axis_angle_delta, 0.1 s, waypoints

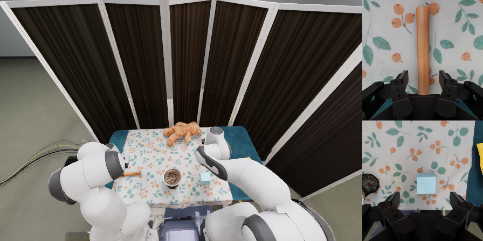R 354 -204 240, -1 0 -100, 2 -100 0, 85. L 369 422 77, 0 0 -100, -100 -6 0, 52. Camera -120 -7 1131, 70 -2 -71, -2 -100 1

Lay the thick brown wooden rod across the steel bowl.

right position: 0.0 0.0 0.0; rotation: -0.46 -0.80 0.38 0.5; gripper: 8.5
left position: 0.1 0.0 -2.4; rotation: -0.44 0.45 0.77 0.8; gripper: 5.2
